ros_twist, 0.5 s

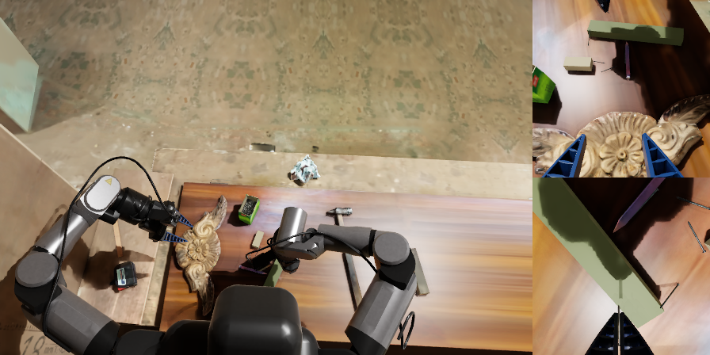R 313 -102 107, -6 2 -100, 86 52 -4, 1. L 351 206 225, -16 -75 -64, -98 21 0, 43. Camera 53 -37 1326, 41 1 -91, 6 -100 2

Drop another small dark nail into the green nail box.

right_twist: {linear: {x: 0.000, y: 0.000, z: 0.001}, angular: {x: 0.00, y: 0.00, z: 0.00}}
right_gripper: {position: 0.000}
left_twist: {linear: {x: 0.000, y: 0.000, z: 0.000}, angular: {x: -0.01, y: -0.01, z: 0.00}}
left_gripper: {position: 0.030}
